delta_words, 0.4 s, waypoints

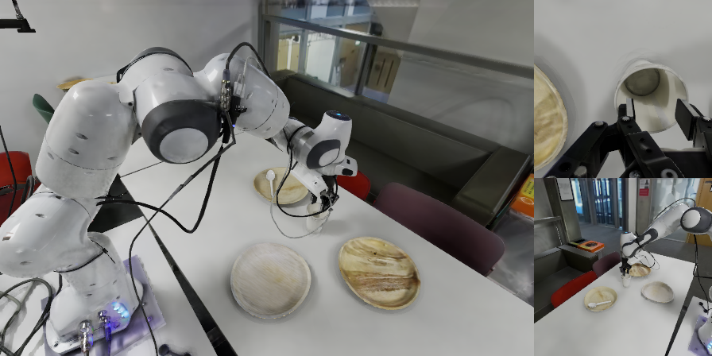R 197 641 652, -1 100 0, -53 -1 85, 44. Camera 765, 2 63 78, 100 -3 0

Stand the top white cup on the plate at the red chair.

R right 1 down 23 near 2 tipaway 0 close 1
